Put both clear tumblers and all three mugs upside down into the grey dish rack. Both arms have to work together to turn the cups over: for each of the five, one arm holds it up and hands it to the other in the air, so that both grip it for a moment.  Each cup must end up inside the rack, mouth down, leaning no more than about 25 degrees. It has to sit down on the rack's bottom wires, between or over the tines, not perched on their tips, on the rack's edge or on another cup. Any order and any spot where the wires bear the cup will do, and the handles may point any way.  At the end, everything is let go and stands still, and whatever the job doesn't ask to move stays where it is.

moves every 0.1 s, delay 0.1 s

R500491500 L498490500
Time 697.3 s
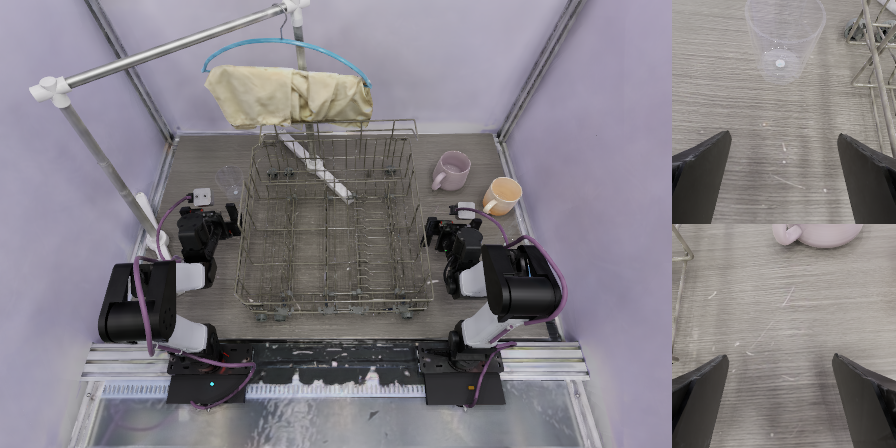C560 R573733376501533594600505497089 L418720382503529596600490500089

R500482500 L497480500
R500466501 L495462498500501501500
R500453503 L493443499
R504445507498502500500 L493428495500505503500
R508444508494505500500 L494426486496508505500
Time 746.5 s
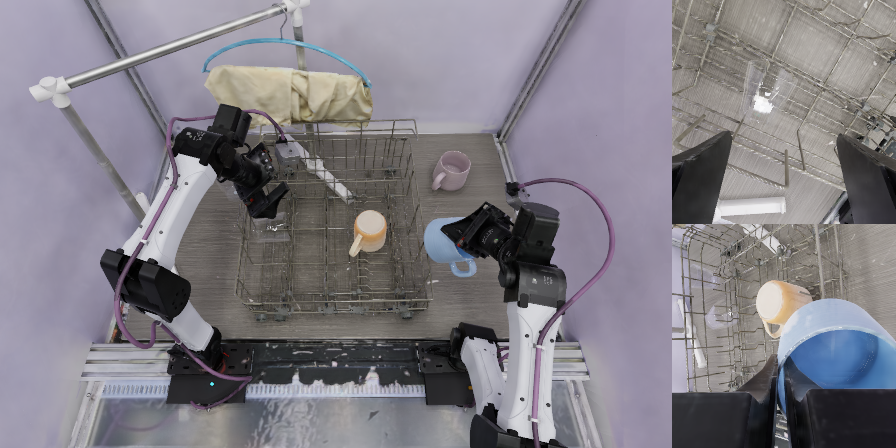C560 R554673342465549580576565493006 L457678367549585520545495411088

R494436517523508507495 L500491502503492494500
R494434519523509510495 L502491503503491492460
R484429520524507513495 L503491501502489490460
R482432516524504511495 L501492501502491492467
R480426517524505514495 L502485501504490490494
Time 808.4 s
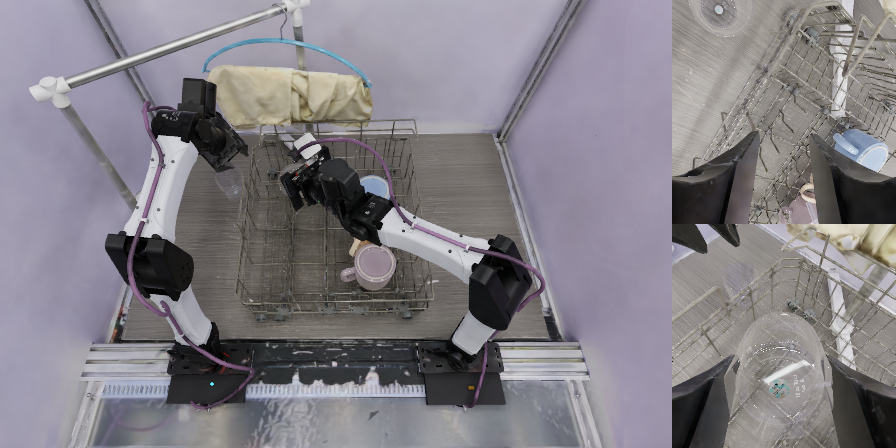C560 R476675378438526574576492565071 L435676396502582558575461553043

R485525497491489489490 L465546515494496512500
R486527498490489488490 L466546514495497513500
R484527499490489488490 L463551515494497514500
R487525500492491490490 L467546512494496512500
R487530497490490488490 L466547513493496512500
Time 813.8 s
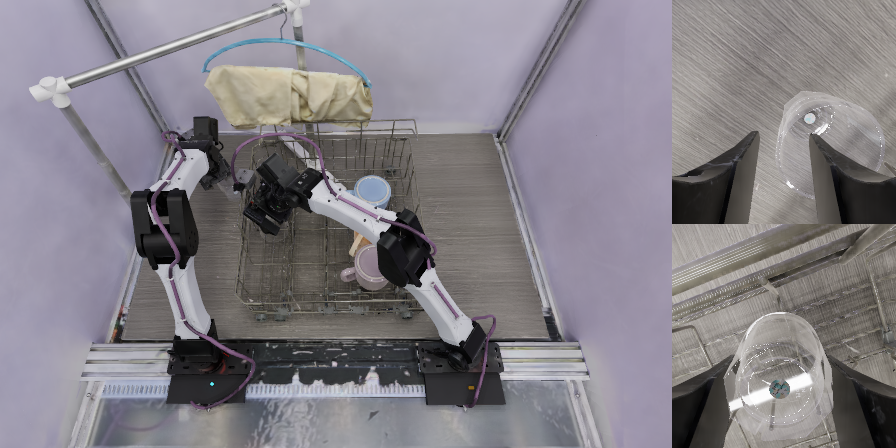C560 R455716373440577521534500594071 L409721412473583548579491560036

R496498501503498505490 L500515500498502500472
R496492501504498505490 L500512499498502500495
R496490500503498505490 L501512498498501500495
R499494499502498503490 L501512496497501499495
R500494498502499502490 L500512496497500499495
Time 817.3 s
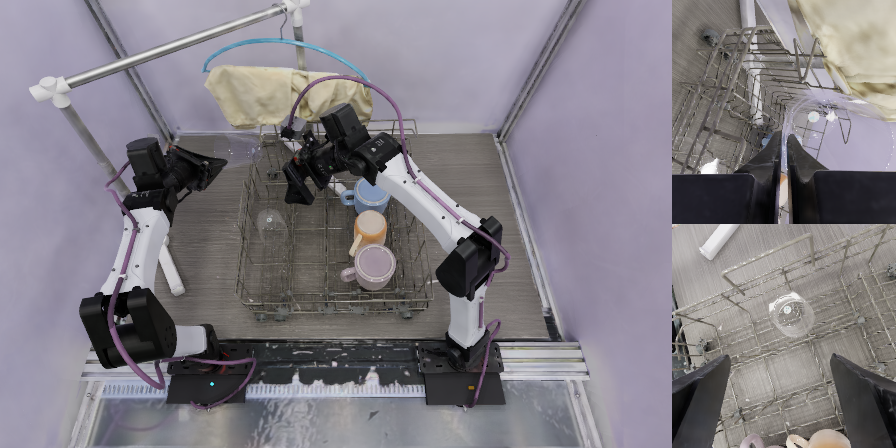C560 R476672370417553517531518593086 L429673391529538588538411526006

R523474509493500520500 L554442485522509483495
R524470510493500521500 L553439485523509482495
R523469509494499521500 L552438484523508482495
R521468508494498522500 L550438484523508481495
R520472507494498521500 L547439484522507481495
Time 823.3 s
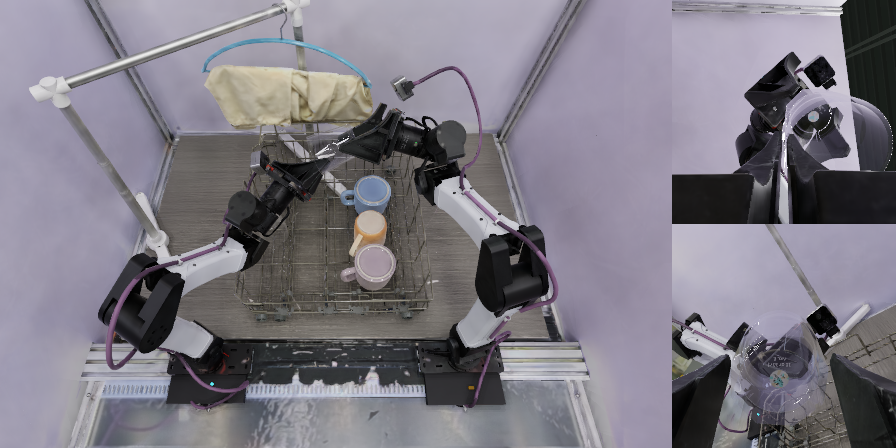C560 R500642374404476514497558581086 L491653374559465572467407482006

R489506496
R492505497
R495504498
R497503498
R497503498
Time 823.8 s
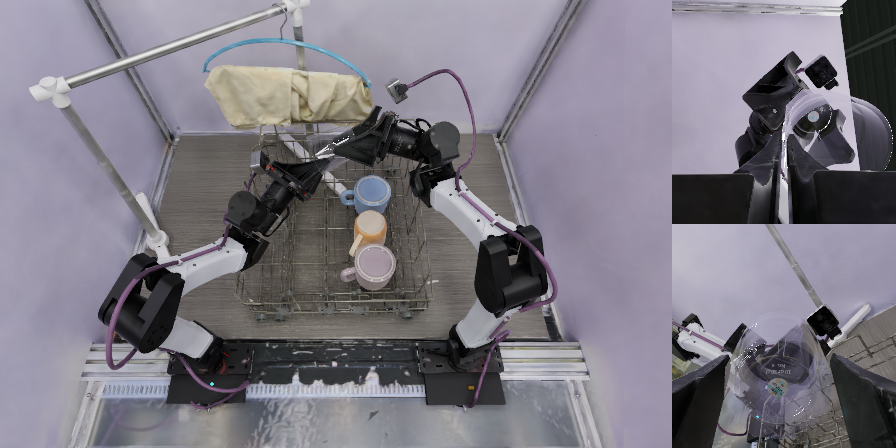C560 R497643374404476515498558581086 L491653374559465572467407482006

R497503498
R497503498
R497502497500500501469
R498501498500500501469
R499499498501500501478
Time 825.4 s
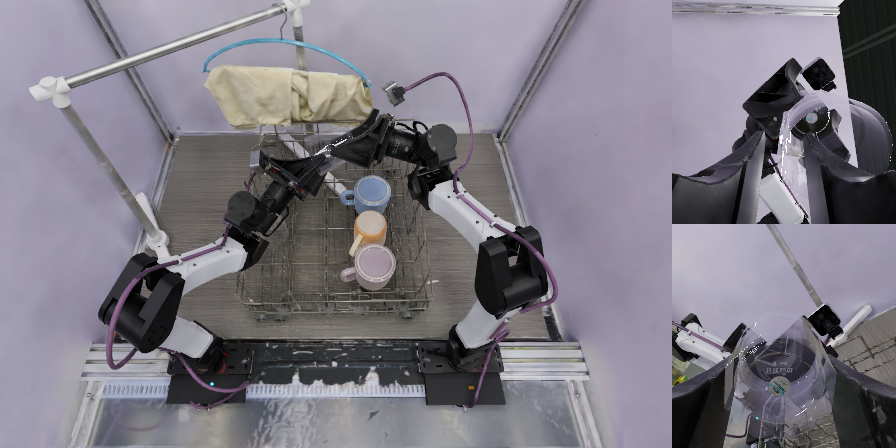C560 R496643372404476514497558581072 L490652374559463572466408481034

R504500503 L501504501
R503500503 L501505502
R502500502 L501505502
R502500501 L501504502
R502500502 L501504501
R502500501 L493506499
R502500501 L485509497
L472513493
L461517488499501503500
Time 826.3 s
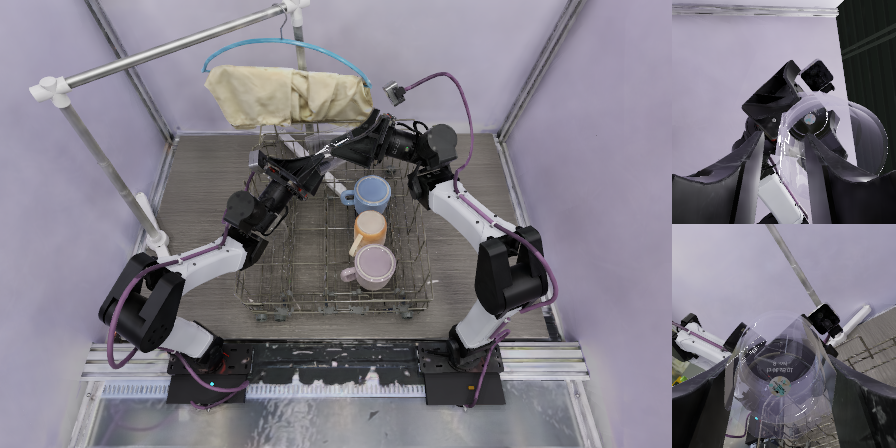C560 R496643373404476515498558581072 L489653375558464573466408481035

R497503498500499498490 L455513486501501506500
R494507496501499495490 L455506486503501510500
R492508495501499494490 L465505488503502511500
R487512491503500489490 L468513492502502517500
R483514486506499485490 L469522498500502522500
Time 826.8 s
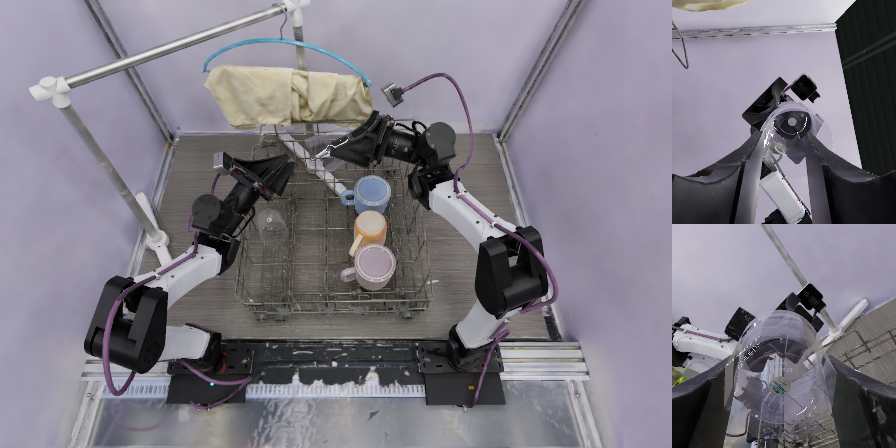C560 R496645374404478516500560580072 L471654375556465575472407478035

R484509485507499487490 L479524498498502519500
R480511483508499484490 L476520500499502520500
R478514484510500481490 L476513499501502522500
R482511488509500484490 L482507497502503518500
R480515486509500481490 L474504500504500520500
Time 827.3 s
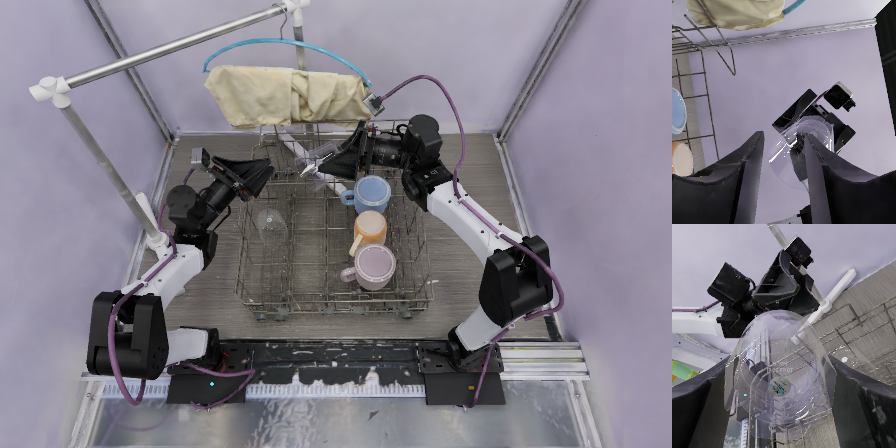C560 R490653369401497515511557581072 L457660378560479577494402479035

R480520486510501478490 L474507499504501522500
R484514489509501482490 L481507498503502518500
R480518485509499480490 L476506500503501518500
R479525485508499478490 L479509499502502518500
R475529485509500474490 L477508500502501519500
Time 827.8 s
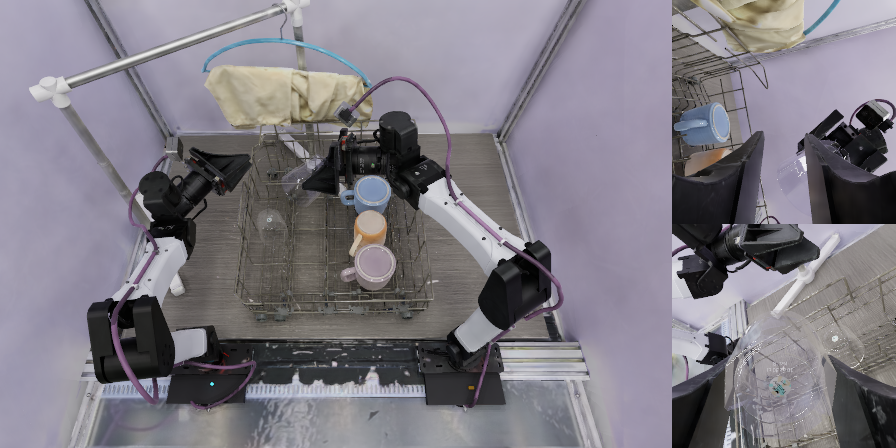C560 R484659364403518517524548585072 L446660381560488579514404475035

R471534483509499472490 L475509502502500518500
R472539484508499471490 L486511499500501513500
R474542486508500470490 L496512497498503508500
R475541487508500471490 L502512497498503505500
R474539485508500473490 L502508497498503503500
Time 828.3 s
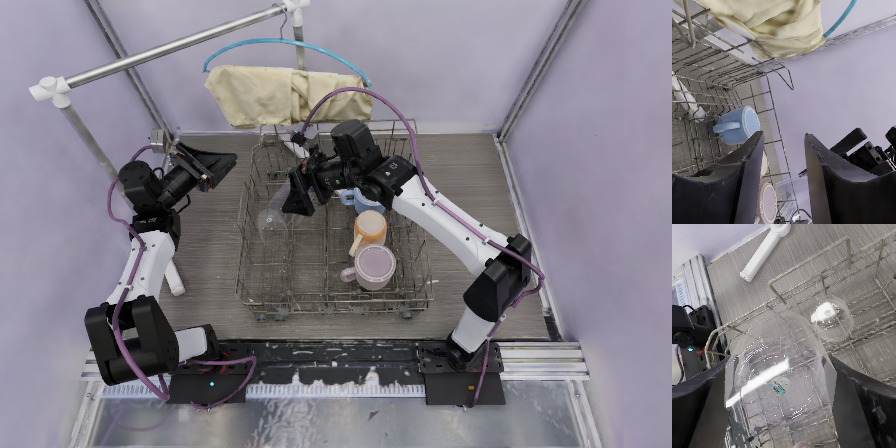C560 R474669357414547519536531588072 L438660382560496580529408473035

R480530487507500479490 L502505498499502502500
R480529486507500481490 L502504498
R478527486507500483490 L502503498
R473526485507500484490 L501502498
R470525483506499486490
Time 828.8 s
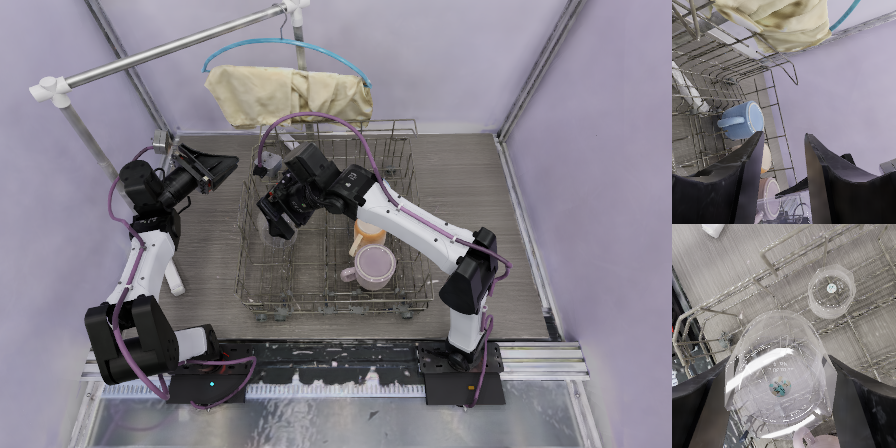C560 R467681351430568523543515589072 L439662382561498579530408474035

R474524484505499488490
R480519488504499490490
R484513491504500493490
R487506495503500496490
R487504494502499498490
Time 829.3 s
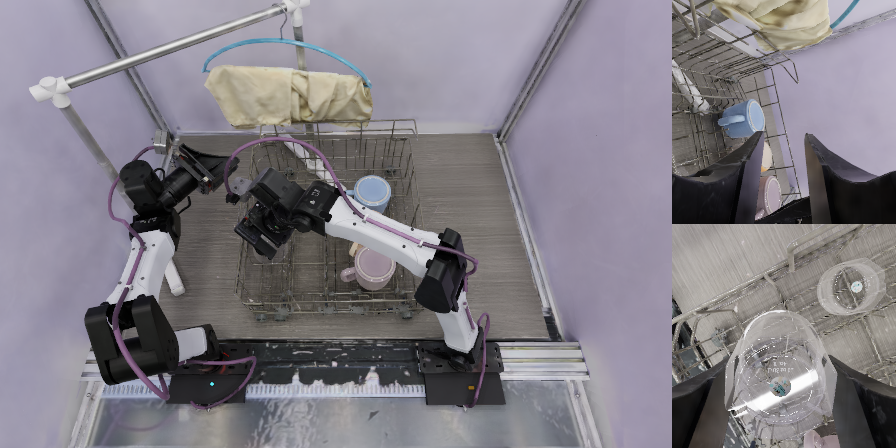C560 R460690345441577525543504590072 L439662382562498578531409474035

R487503493501499498490
R486504493
R485505491501499498490
R486506490
R485506491501498498490
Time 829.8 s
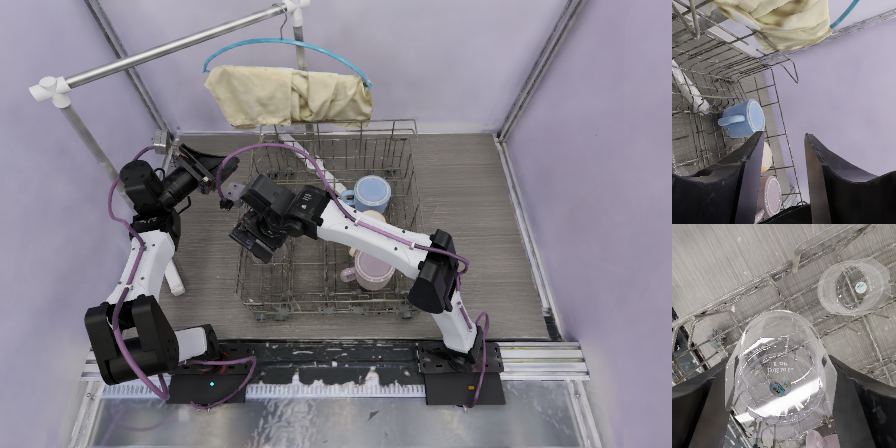C560 R458691344444578527544501590072 L439662382562498578531409474035

R486505492
R488502494
R490501495
R491499495
R491499495
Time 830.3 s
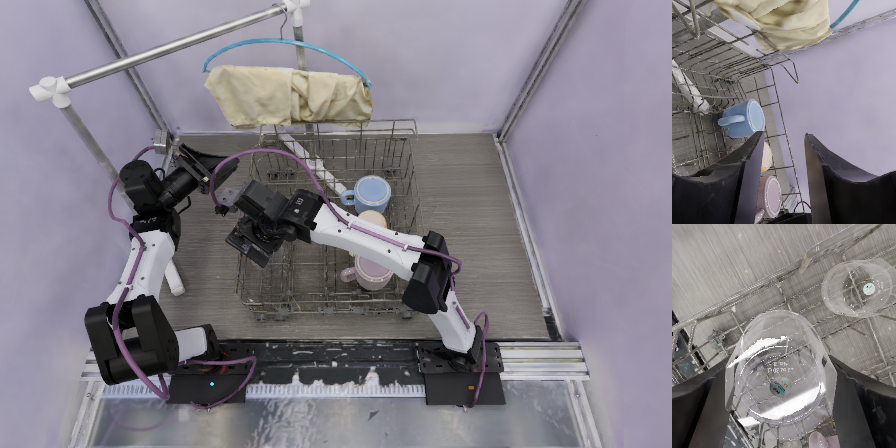C560 R457693343446580528544499590072 L439662382562498578531409474035

R491499495
R490499495
R491499495
R494499497
R498500498
hold
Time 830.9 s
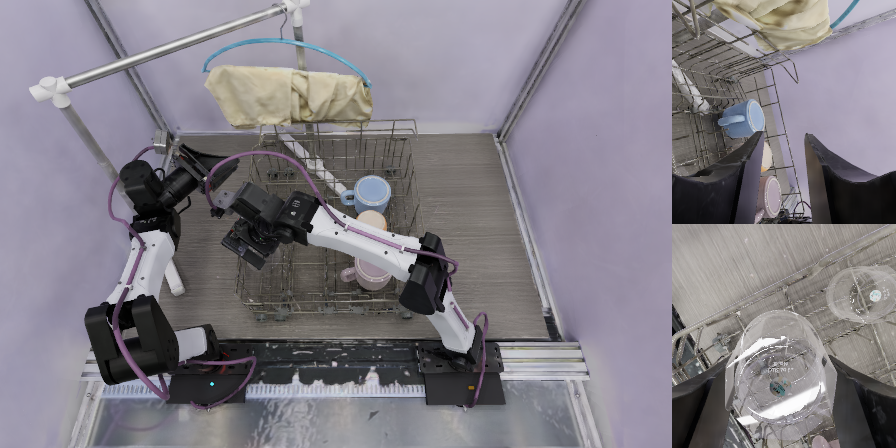C560 R454693342445579527543499590072 L439662382562498578531409474035

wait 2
R497499499499500499490
R494500498499500497490
R495505498499500497490
R499513496499500496490
R505522495499500496490
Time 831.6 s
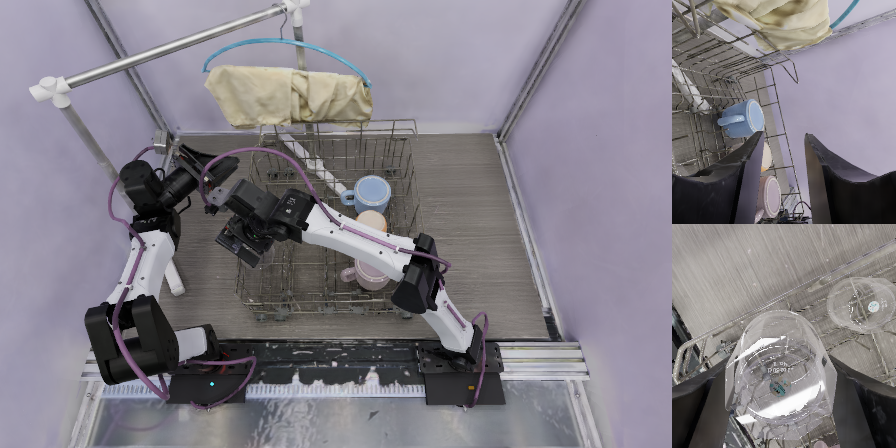C560 R451692342444578527543499590072 L439662382562498578530408474035

R506527497499500496490
R505533498499500497490
R503526499
R499521501502501503490
R499518501503501505490
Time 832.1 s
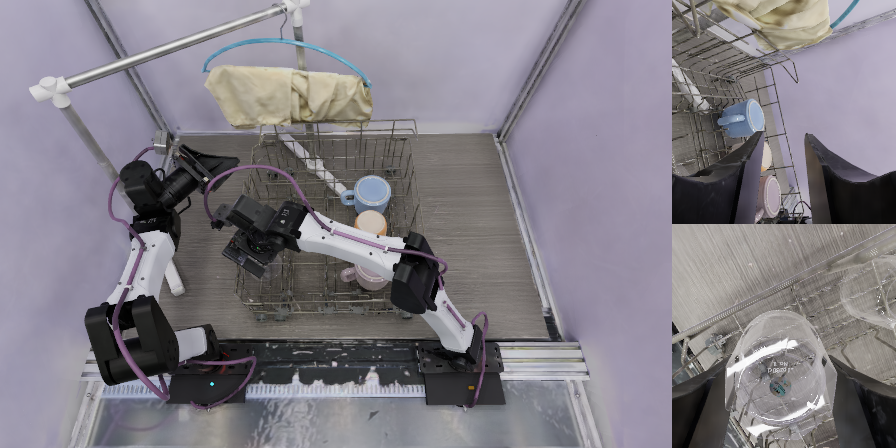C560 R454706340451584524542499591072 L439662381562498578530408474035

R498512502504501506490
R497510502504500507490
R496506503504500507490
R497504503504500507490
R498501503504500506490
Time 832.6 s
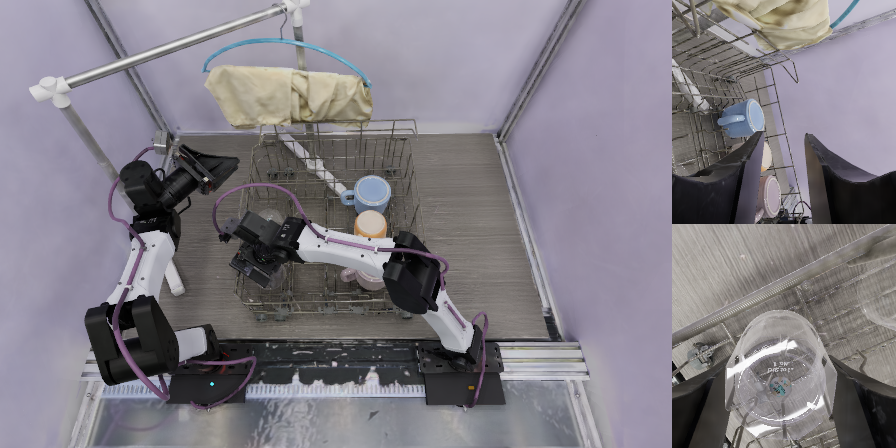C560 R454719340452584524543499591072 L439662381562498578530408474035

R499500502503500506490
R499497502503500505490
R500499502503500504490
R502499502502500503490
R503499502502500502490
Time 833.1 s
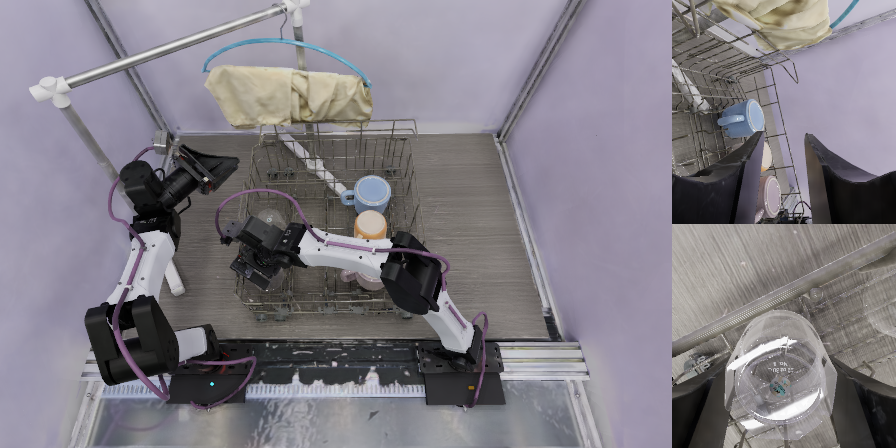C560 R453722340449582525542499591072 L439662381562498578530408474035

R504499502
R504499502
R504499502502501501516
R504499502502500501516
R504499502502500501514
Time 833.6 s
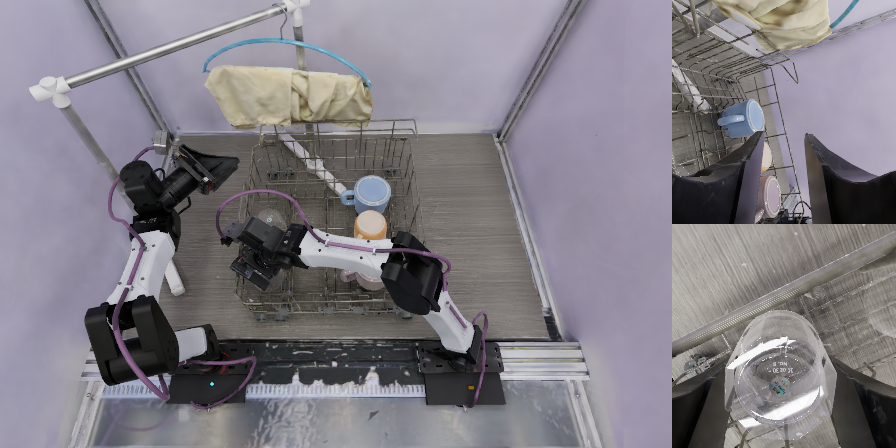C560 R453722340448582525542499591072 L439662381562498578530408474035

R504496502
R503493501
R501492501
R501495500
hold
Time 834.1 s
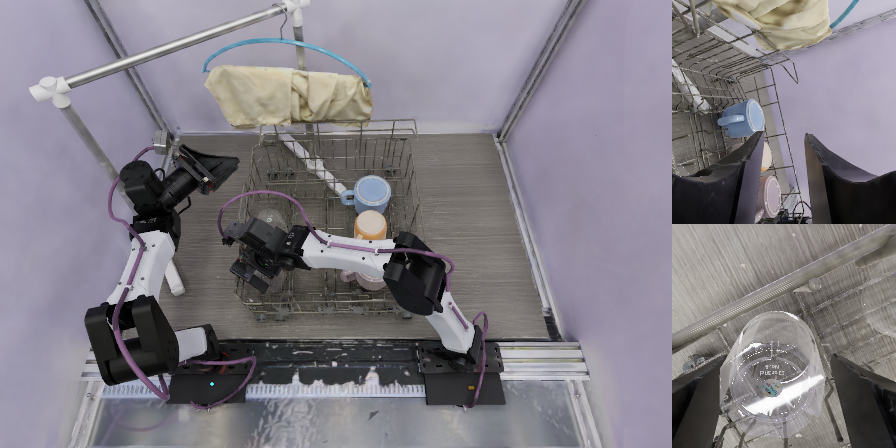C560 R453722340446580526543499590087 L439662381562498578530408474035

R502503500
R501504500
R501503499
R501495499
R501486499
R503471499
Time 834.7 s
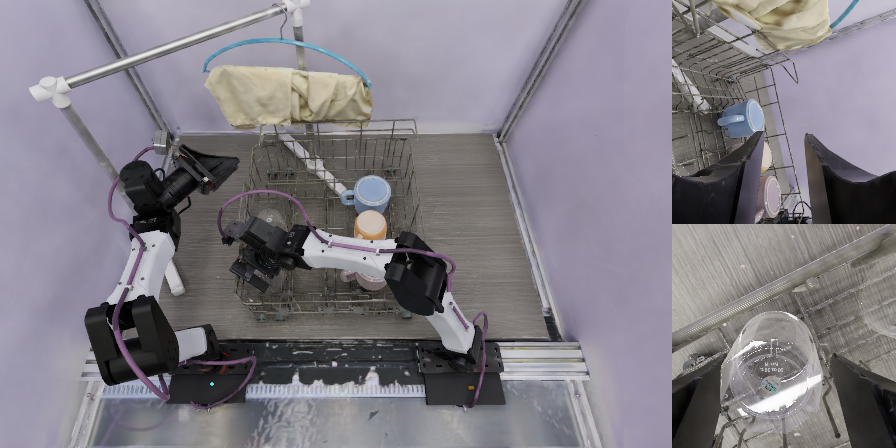C560 R453721340447580526542498591087 L439662381562498578530408474035

R501456499
R504440498
R510432495
R514428494501501503500
R516429493501500504500
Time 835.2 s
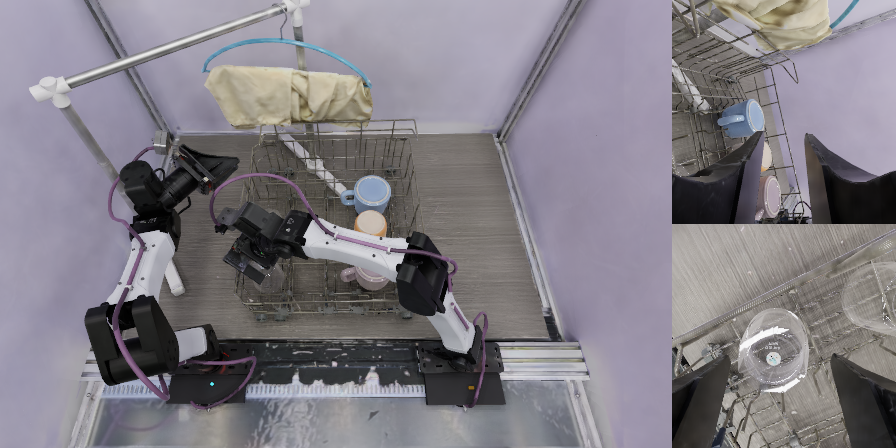C560 R453705341446579527542498591087 L439662381562498578530408474035

R514438494502500506500
R510445495502500507500
R506456496502500507500
R503462497502499507500
R501474498502499505500
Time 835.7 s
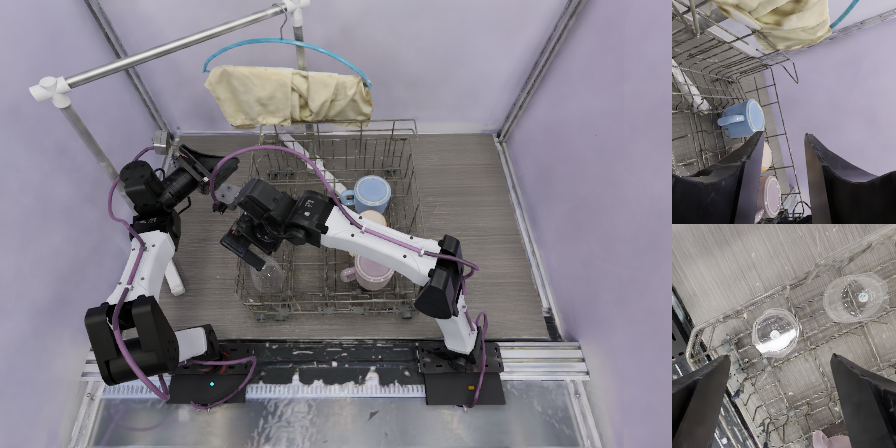C560 R456683340438573530543499590087 L439662381562498578530408474035

R501483498501499503500
R500489499
R499492499
R499492499
R499492499
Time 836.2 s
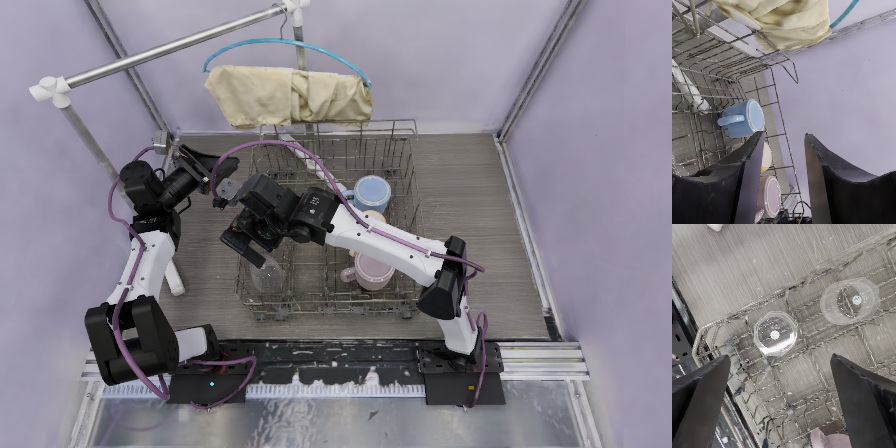C560 R456680340437571531542498591087 L439662381562498578530408474035

R499494499
R499495499
hold
hold
hold
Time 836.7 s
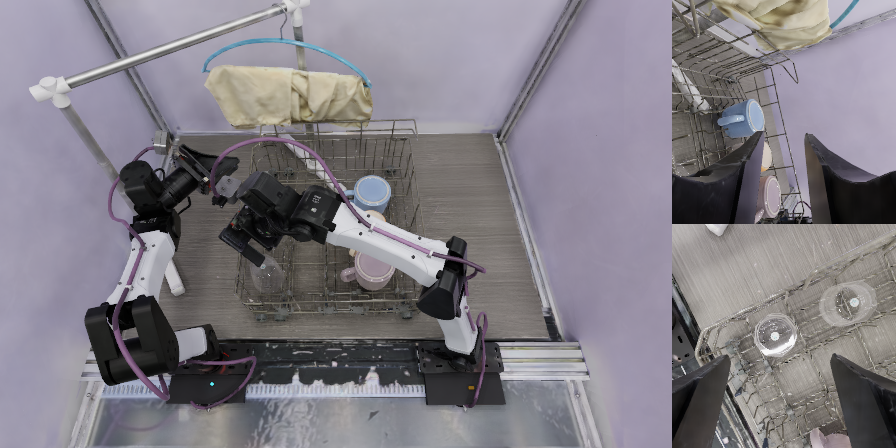C560 R456678340436570531542498591087 L439662381562498578530408474035

hold
hold
hold
hold
hold
